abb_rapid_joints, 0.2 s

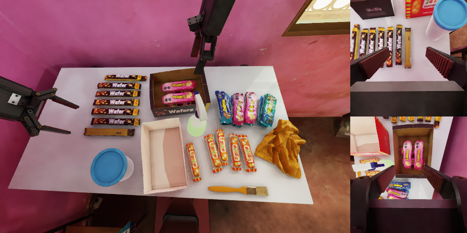R joints -7 70 44 -50 79 99 -48, 513 -50 218, -9 19 -98, 99 12 -7, 69. L joints 77 61 -98 -119 -73 101 39, 333 360 155, 0 -47 -88, -100 0 0, 83. Camera 168 -13 582, 39 6 -92, 3 -100 -5
T_ROB_R: MoveAbsJ [-6.7,70.4,44.2,-49.5,79.1,99.4,-47.5], vmax, fine, tool0;
T_ROB_R: g_MoveTo 69.0;
T_ROB_L: MoveAbsJ [76.9,60.7,-98.5,-118.7,-72.7,100.9,39.3], vmax, fine, tool0;
T_ROB_L: g_MoveTo 83.4;

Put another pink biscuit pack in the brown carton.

T_ROB_R: MoveAbsJ [-6.6,70.2,44.3,-49.6,79.1,99.5,-47.5], vmax, fine, tool0;
T_ROB_R: g_MoveTo 72.4;
T_ROB_L: g_MoveTo 85.5;
